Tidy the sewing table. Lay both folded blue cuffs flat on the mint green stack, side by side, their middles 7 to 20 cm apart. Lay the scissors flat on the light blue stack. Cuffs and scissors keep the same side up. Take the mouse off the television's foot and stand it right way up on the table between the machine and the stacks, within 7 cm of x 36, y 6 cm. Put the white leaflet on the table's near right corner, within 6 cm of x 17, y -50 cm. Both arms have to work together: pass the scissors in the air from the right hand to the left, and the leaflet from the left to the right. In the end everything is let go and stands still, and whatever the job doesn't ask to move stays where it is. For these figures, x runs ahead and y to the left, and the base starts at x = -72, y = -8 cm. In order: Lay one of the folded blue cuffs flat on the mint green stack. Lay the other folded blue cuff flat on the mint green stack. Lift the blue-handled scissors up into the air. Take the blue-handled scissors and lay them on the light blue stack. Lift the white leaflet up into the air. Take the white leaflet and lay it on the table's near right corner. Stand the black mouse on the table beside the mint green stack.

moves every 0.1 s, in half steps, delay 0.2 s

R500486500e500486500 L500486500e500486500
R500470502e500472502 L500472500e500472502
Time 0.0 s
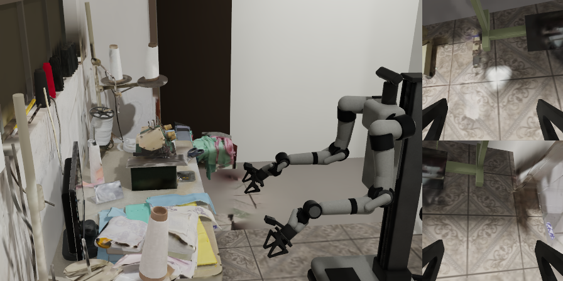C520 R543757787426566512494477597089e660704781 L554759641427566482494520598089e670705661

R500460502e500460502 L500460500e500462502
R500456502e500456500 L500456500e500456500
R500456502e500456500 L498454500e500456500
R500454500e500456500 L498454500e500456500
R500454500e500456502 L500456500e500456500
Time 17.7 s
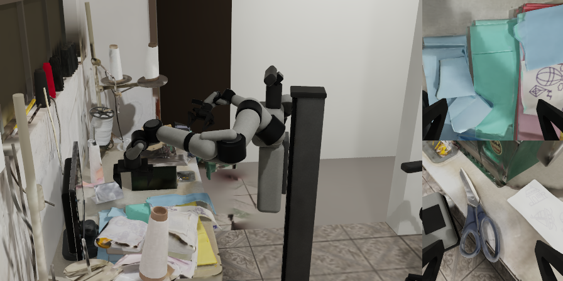C520 R481676785457565437418500557089e578660767 L431674618497597526599500514089e514619570

L456552493496494503493
L446570492496494503500
L448576494496494503500
L456564501496496503500
L468542503
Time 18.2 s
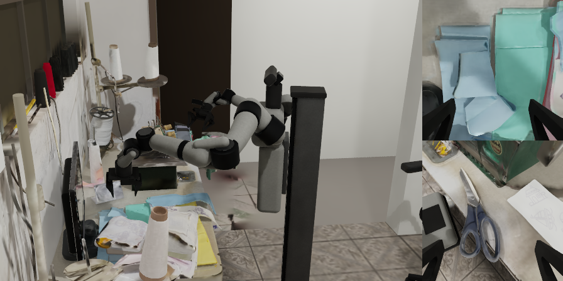C520 R481676785457565437418500557089e578660767 L421683614492597521598504519073e509625573

L478528503498498502500
L490514504
L498508502
L502506500
L502504500
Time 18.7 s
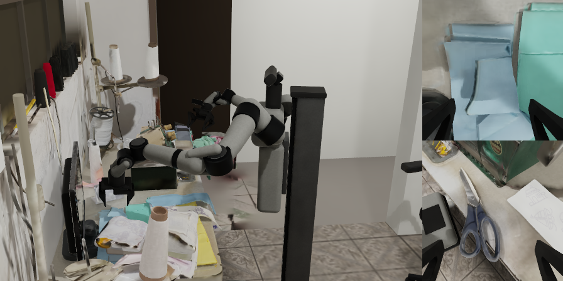C520 R481676785457565437418500557089e578660767 L415690614489598519598507520073e505632577

L502504500
L502504500
L502504500
hold
hold
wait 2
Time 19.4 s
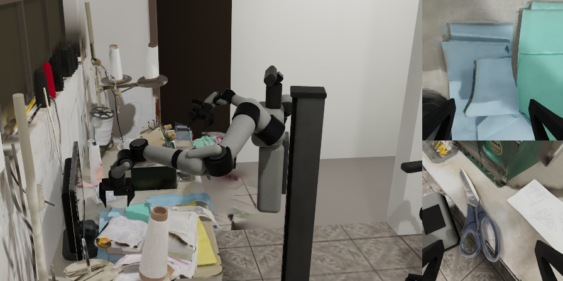C520 R481676785457565437418500557089e578660767 L415691614489598519598507520073e505632577

L500512502
L503528506
L505538507
L503538506
L498528502
L498520502
L500510502
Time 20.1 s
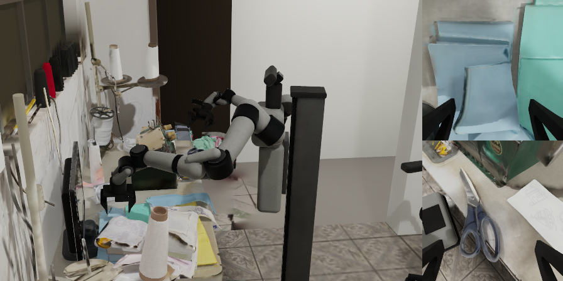C520 R481676785457565437418500557089e578660767 L416698614490598519598506521073e504635577

hold
hold
L498496502
L498496502
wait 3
L498500500500498500465
L500500500500498500465
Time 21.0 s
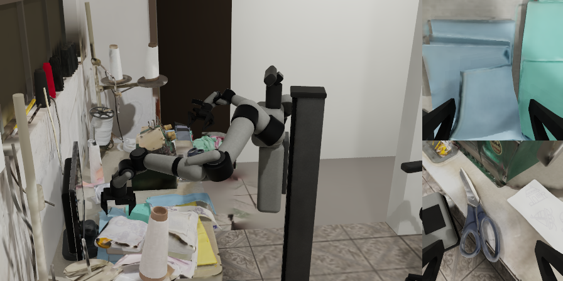C520 R481676785457565437418500557089e578660767 L416700614490598519598507521073e504636578

L500500500500500500478
L500498498500500500489
L502498498500498500489
L502498498500498500489
L500480500
L500460500
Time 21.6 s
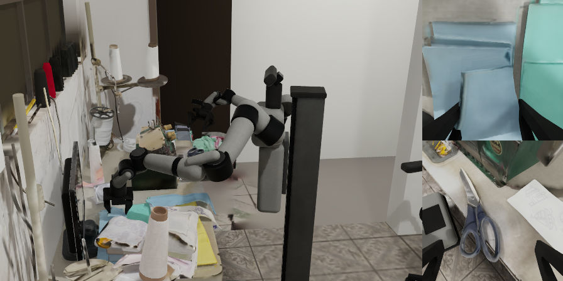C520 R481676785457565437418500557089e578660767 L415701615489598519598507521051e504636578

L515444508500504500490
L528436514500506500490
L554458522500510498490
L575484527499512496490
L575510525500512498490
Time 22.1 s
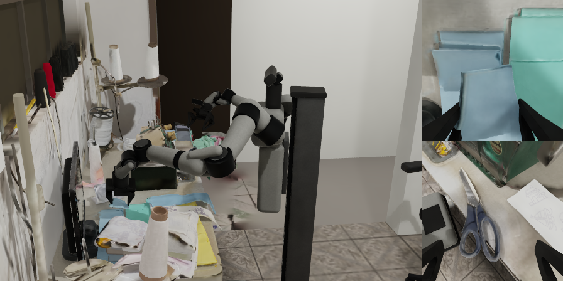C520 R481676785457565437418500557089e578660767 L419691617489598519598508518051e506632575

L563528516500508498490
L539540506
L518544501
L506536501
L504528499
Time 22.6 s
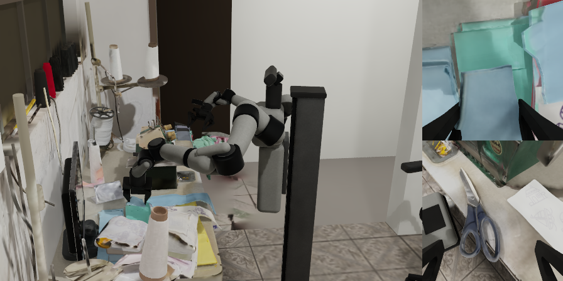C520 R481676785457565437418500557089e578660767 L432695623491598520599507510051e512629571

L500512502
hold
hold
hold
L498498500500502500519
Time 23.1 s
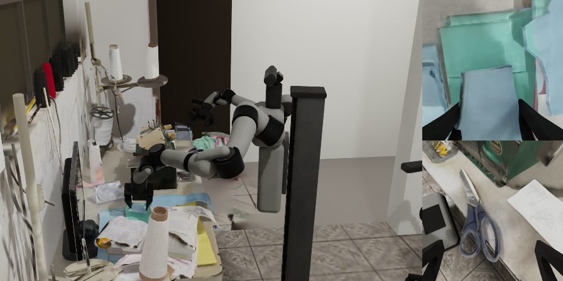C520 R481676785457565437418500557089e578660767 L433700622492598520599506511051e512631571

L500496500500502500519
L500474500500500500514
L502452500
L499442492498508498500
L491444481496512499500
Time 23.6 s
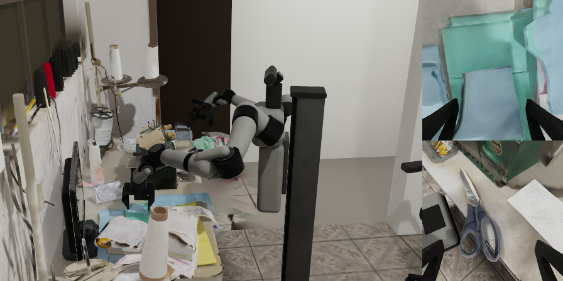C520 R481676785457565437418500557089e578660767 L433699623492598520599506510067e512631571

L483466466492522501500
L478486453490530502500
L477498443488536498500
L474502439486538498500
L474502439486538498500
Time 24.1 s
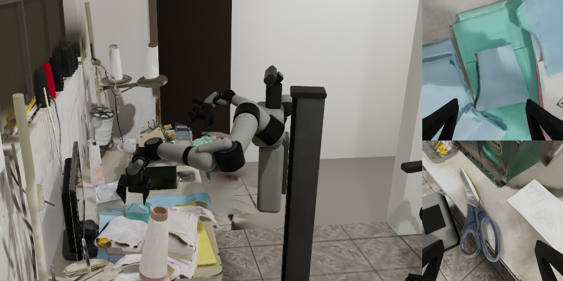C520 R481676785457565437418500557089e578660767 L430691617495599516599506490067e512626570

L476502449488540498500
L476502451488538498500
L478502453490536500500
L482502464492530499500
L485502468491524497500
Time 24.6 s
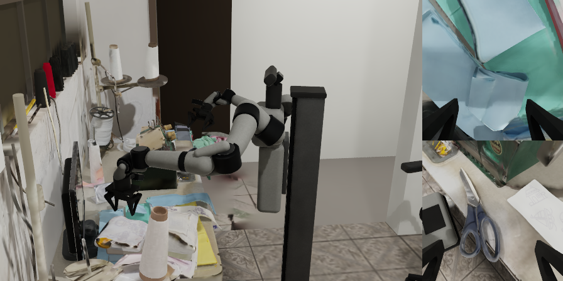C520 R481676785457565437418500557089e578660767 L423692602499600505590503456067e510628572

L491500481493518497500e484488515
L494496487496512499500e488480512
L491486495499506504500
L490486500
L496492499
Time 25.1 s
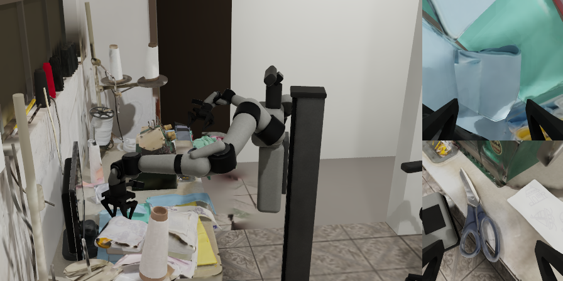C520 R481676785457565437418500557089e578660767 L422695596502600499581498442067e507628575

L498494498
L498494498
L498494498
L498496498
L498496498
L498496500
L500494500
L500496498
hold
L498496500
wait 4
L502514502500500498522
L504526501500498498522
L504536501502498498513
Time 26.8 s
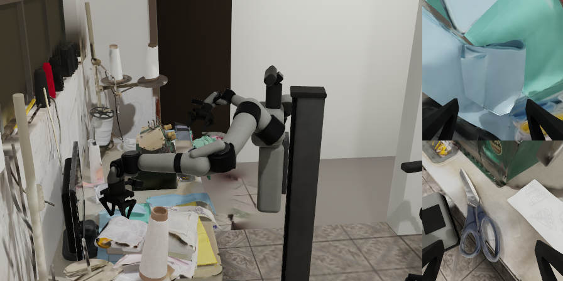C520 R481676785457565437418500557089e578660767 L420693596500600500581499441072e507628575

L504542501
L504540501
L504532501e495498507
L504520499e497492505
L506512497
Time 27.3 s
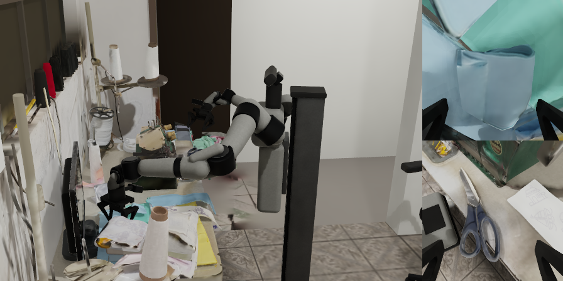C520 R481676785457565437418500557089e578660767 L420699596500600500581500442088e506631575

L506506499
L504506499
L504506499
L504506499
L504506499
L504504499
L504502499
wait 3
